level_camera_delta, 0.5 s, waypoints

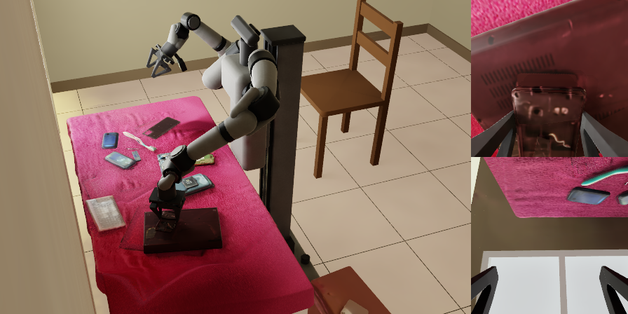R -335 1106 2113, -67 71 -24, 33 -1 -95, 89. L -214 1271 1421, 0 100 -1, 98 0 -19, 54. Base. Camera 1330, 0 59 81, 100 0 0

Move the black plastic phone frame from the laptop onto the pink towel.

R500500500500500500500 L503469568501500500459 B500500500
